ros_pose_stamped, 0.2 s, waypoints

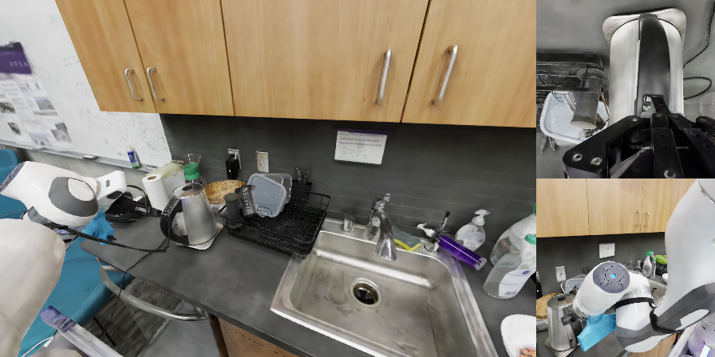R 407 293 225, 67 -10 -74, 9 99 -5, 0. Camera 31 -291 638, 81 36 -47, 38 -92 -5
pose: {position: {x: 0.4068, y: 0.2926, z: 0.2246}, orientation: {x: 0.036, y: 0.931, z: -0.039, w: 0.361}}
gripper: {position: 0.0002}

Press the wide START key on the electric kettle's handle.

pose: {position: {x: 0.4124, y: 0.2930, z: 0.2185}, orientation: {x: 0.033, y: 0.931, z: -0.039, w: 0.363}}
gripper: {position: 0.0000}
